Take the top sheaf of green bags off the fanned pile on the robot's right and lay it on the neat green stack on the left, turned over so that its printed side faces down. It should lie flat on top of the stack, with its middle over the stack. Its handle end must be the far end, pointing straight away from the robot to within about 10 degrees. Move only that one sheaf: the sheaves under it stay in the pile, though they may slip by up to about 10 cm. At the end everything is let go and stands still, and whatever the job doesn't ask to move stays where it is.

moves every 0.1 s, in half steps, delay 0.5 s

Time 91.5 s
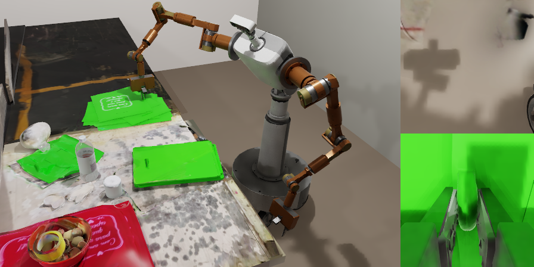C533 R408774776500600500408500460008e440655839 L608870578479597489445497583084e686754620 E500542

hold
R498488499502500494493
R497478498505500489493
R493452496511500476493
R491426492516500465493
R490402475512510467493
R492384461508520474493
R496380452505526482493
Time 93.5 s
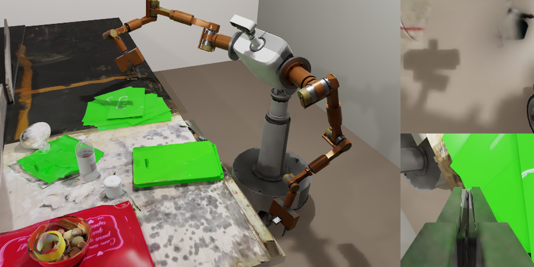C533 R415716736548587486415550516000e428643814 L608870578479597489445497583084e687754620 E500543

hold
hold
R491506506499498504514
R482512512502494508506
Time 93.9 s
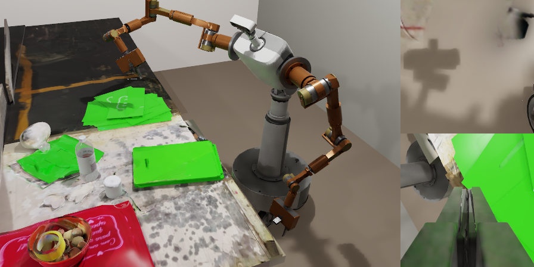C533 R416715732549586483416551519000e428643812 L609870578479597489445497583084e687754620 E500543

R464528529503490517504
R446542541503484524506
R435550551505482529510
R427556557504480534510
R423556559504478534513
R424558560506480535511
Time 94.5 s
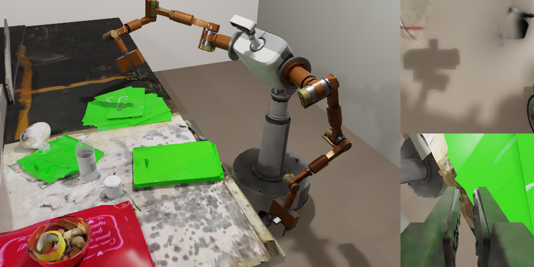C533 R413717734545588486413547516009e428643813 L609870578479597489445497583084e687754620 E500543

R433552554503482531511
R440544547504482527509
R459530533502488518500
R478518519501494510500
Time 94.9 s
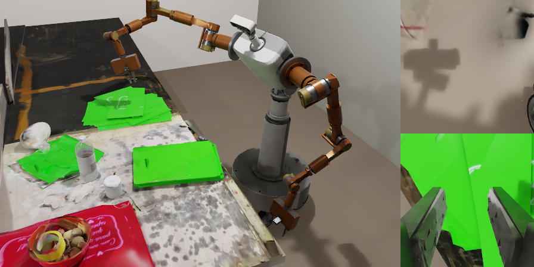C533 R398729745525597494403525503026e429644817 L609870578479597489445497583084e687754620 E500543

R490508508
hold
hold
hold
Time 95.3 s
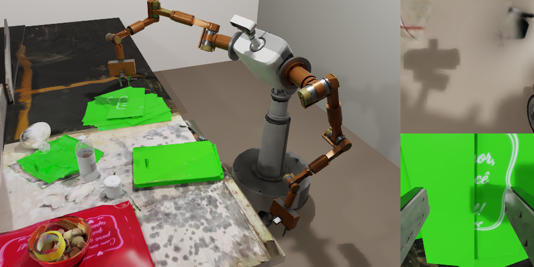C533 R384739756503600499401503490042e431647822 L609870578479597489445497583084e687754620 E500543

R495500508 B501505500
R489500517 B501510500
R487500520 B501515500
R487500520 B500518500
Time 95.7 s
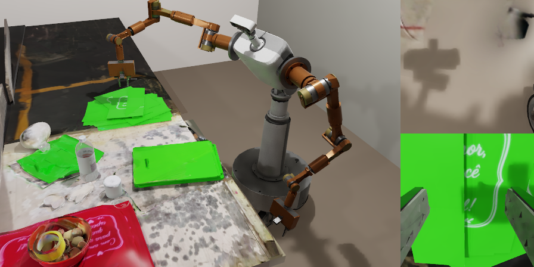C533 R382741758500600499401500489042e432647823 L609870578479597489445497583084e687754620 E500543

R488500518 B500519500
R488500518 B499519500
R487500520 B499519500
R487500520 B499519500
R488500518 B499519500
